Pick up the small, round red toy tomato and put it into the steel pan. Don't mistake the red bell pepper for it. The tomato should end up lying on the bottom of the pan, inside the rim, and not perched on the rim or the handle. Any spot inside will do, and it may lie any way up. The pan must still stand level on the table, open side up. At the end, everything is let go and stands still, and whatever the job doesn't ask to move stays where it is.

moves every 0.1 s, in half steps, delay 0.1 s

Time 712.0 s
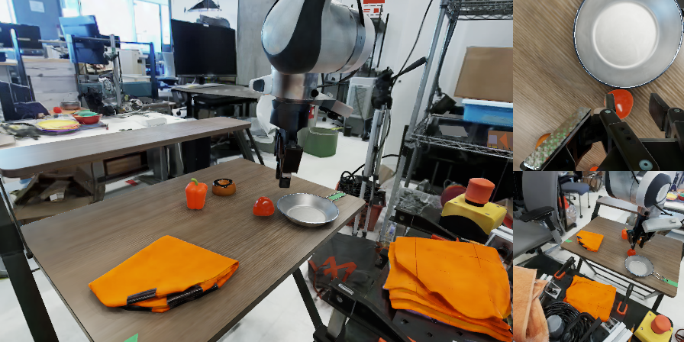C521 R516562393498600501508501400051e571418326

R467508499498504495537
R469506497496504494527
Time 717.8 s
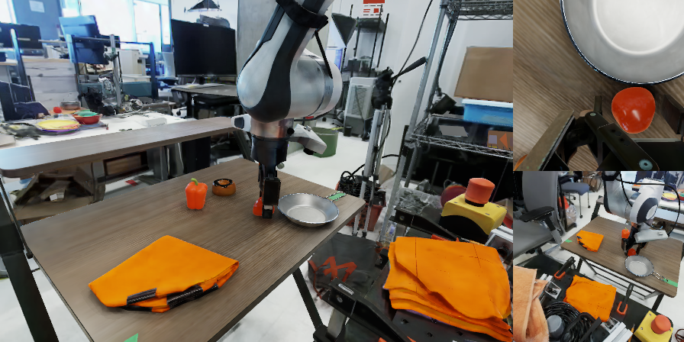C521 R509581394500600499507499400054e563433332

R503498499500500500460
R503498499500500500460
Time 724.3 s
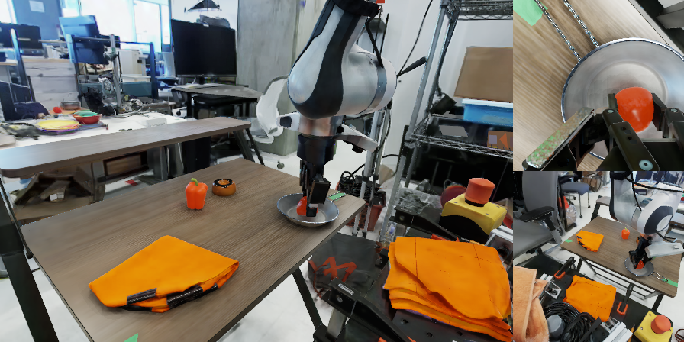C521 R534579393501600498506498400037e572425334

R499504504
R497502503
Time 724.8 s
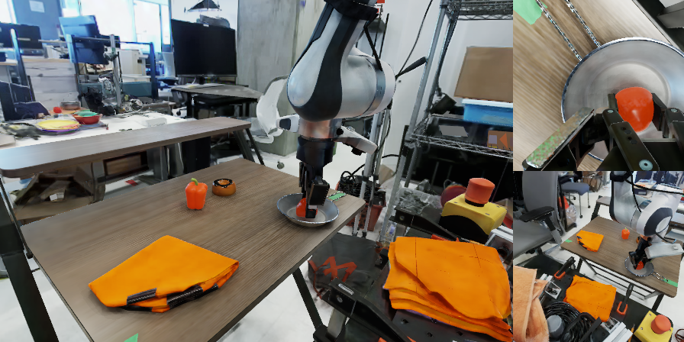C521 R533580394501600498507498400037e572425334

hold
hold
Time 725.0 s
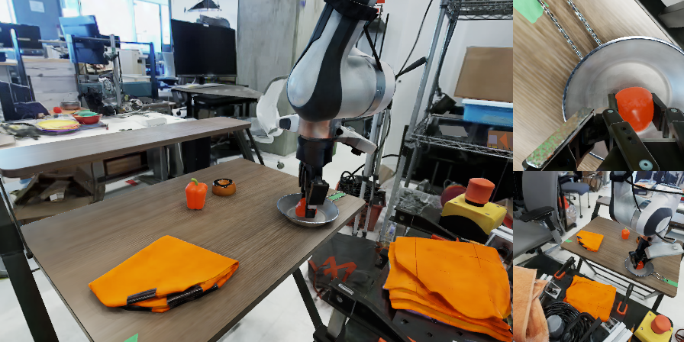C521 R533580394500600499507499400037e572425334

hold
hold
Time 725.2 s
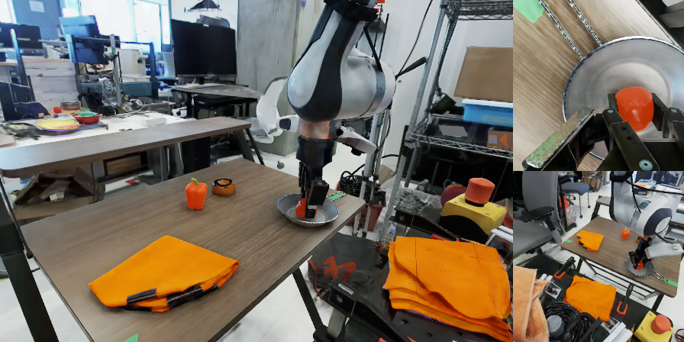C521 R533580394500600499507499400037e572425334

hold
R503498499500500500534
R503498499500500500534
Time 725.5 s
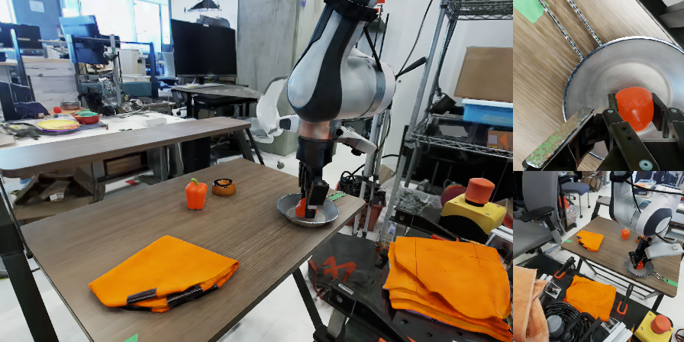C521 R533580394500600499507499400037e572425334

R503498499500500500534
R503498499500500500527
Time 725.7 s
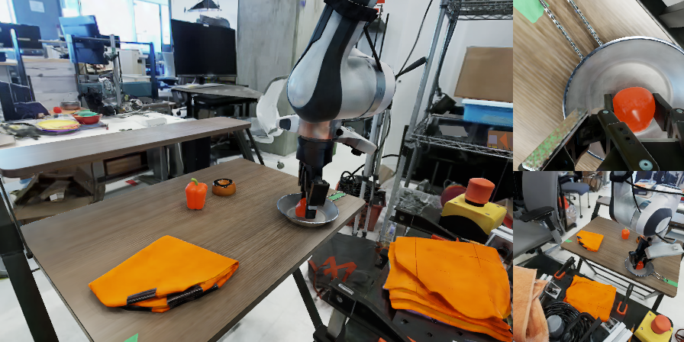C521 R533580394500600499507499400055e572425334

R501498498500500500517
R501498498500500500507
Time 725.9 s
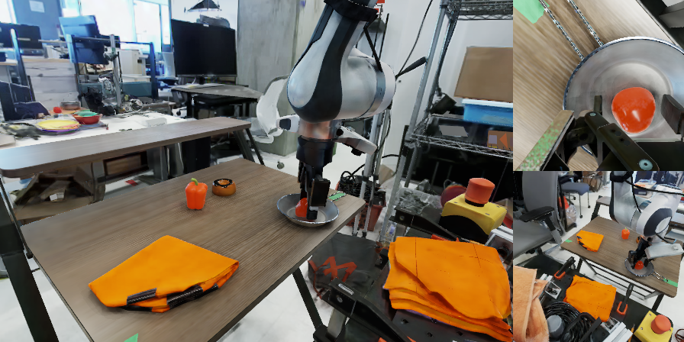C521 R533580394500600499507499400072e572425334

hold
hold
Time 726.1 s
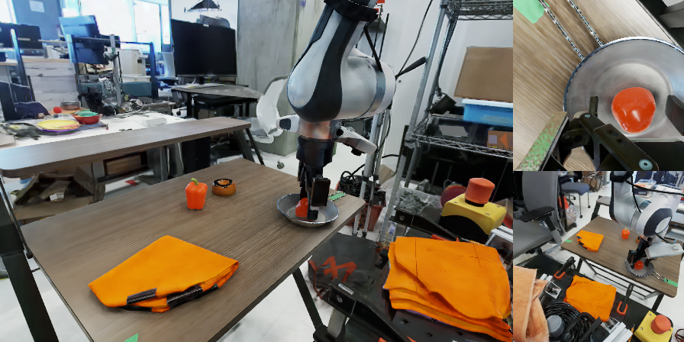C521 R533580394500600499507499400072e572425334

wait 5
R500476500
R500454500
R502412501
R503376497
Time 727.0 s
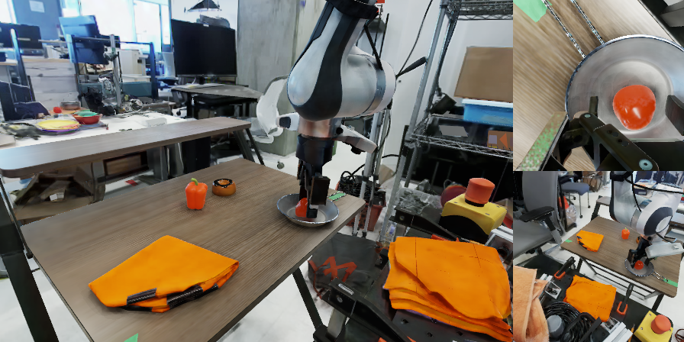C521 R532577395499600500507500400072e573423333

R509356493
R513350488
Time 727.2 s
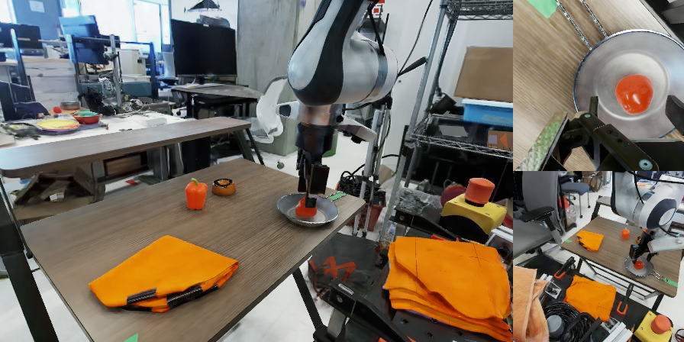C521 R531569396498600500506500400072e575418330

R516390485
R521434484
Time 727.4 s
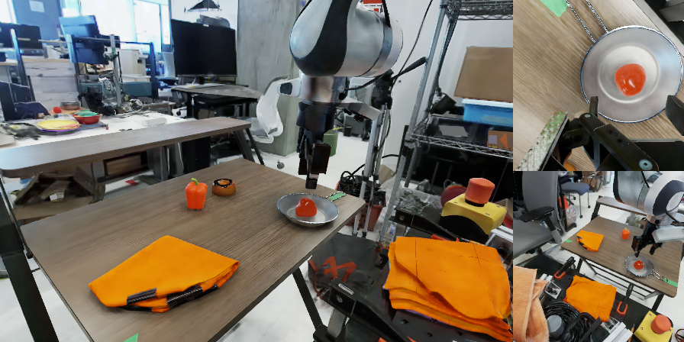C521 R531558396497600500507500400072e579413326

R521472484498500493500
R521494488498500493500
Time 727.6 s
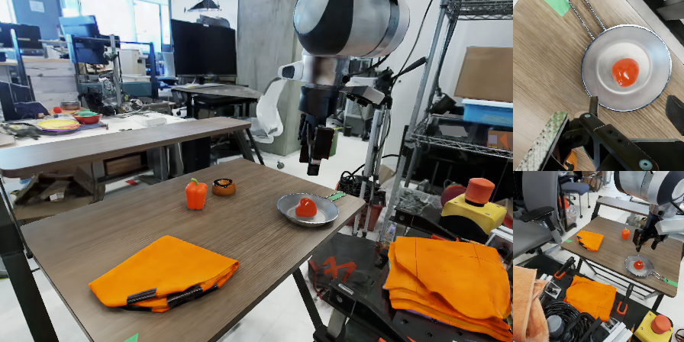C521 R531555395497600500507500400072e580411324

R518500492499500491500
R514498497500500494500
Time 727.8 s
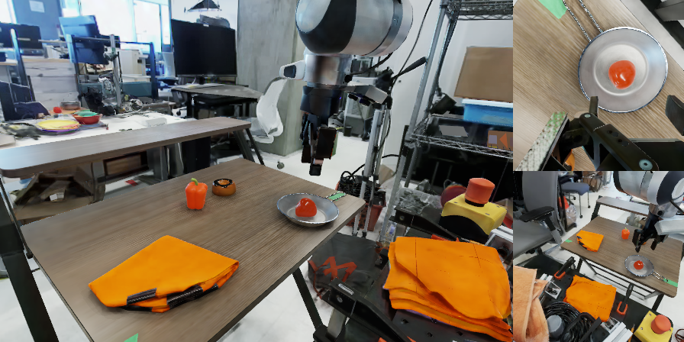C521 R532556394497600499507499400072e581410324

R509496499500502494500
R504494499
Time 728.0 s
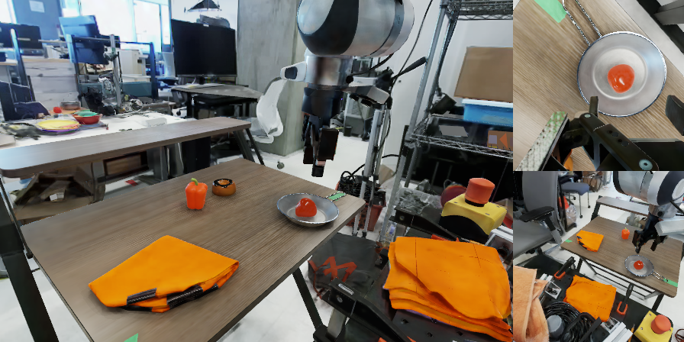C521 R533556394499600499508499400072e580410324

R503494499
R500494500
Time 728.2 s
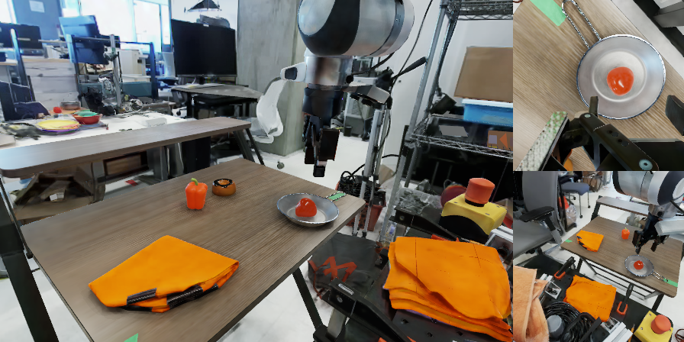C521 R533556394500600499507499400072e580410323

R497496501
hold
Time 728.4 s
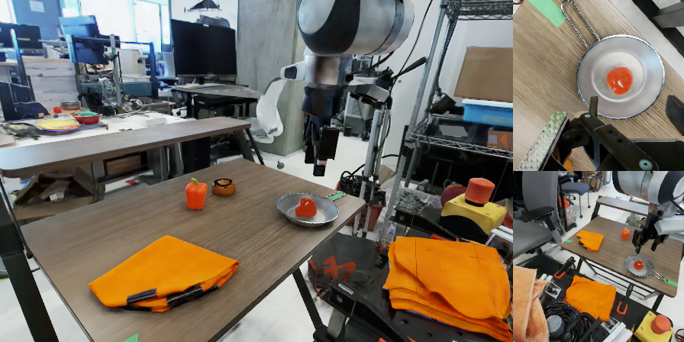C521 R533555394500600499506499400072e580410323

hold
hold
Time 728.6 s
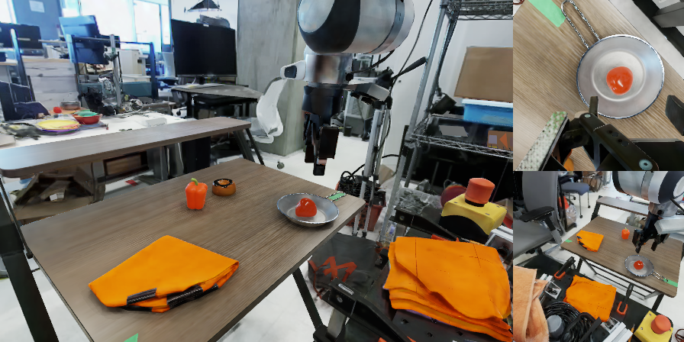C521 R533555394500600499506499400072e580410323

hold
hold
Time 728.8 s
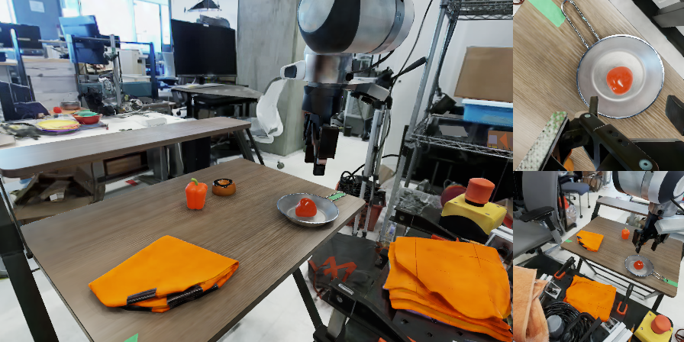C521 R533555394500600499506499400072e580410323

hold
hold
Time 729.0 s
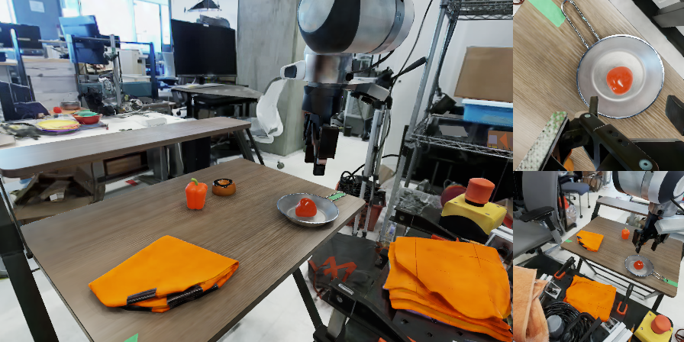C521 R533555394500600499506499400072e580410323

hold
hold
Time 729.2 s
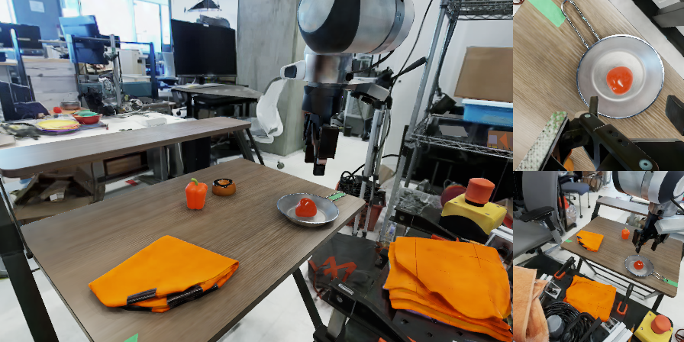C521 R533555394500600499506499400072e580410323

hold
hold
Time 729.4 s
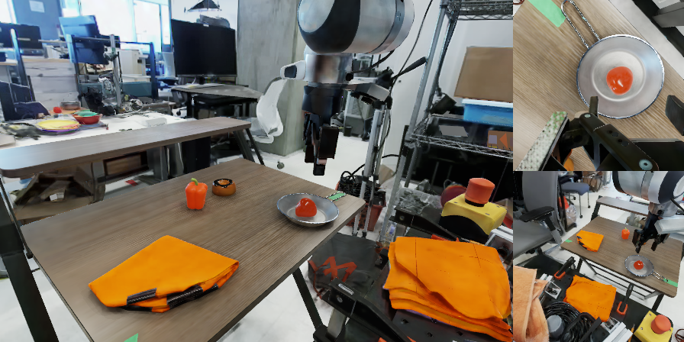C521 R533555394500600499506499400072e580410323

hold
hold
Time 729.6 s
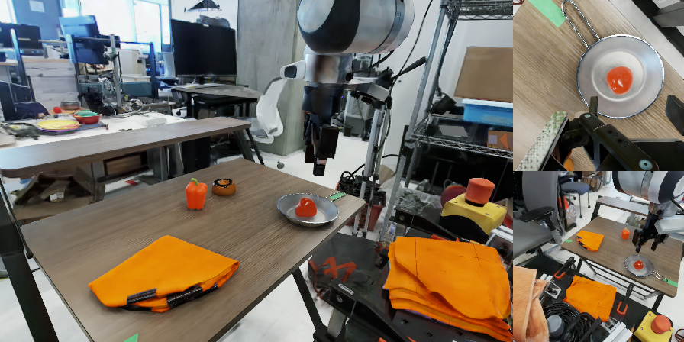C521 R533555394500600499506499400072e580410323

done
